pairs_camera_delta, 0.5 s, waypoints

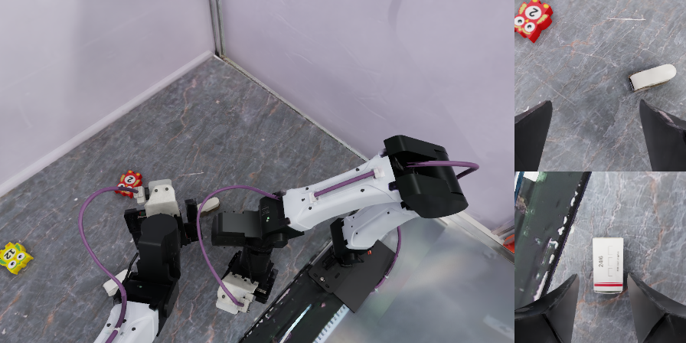R -18 263 728, -22 91 36, -93 -30 19, 48. L -196 104 737, -20 -53 83, 98 -15 14, 84. Camera 805, 1 -50 -87

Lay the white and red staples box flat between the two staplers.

R: position x=-5 y=+9 z=+15 rotation rx=+0.4 ry=-1.4 rz=+0.8 grip=-1 | L: position x=+0 y=+0 z=+0 rotation rx=-0.1 ry=-0.1 rz=-0.1 grip=+1
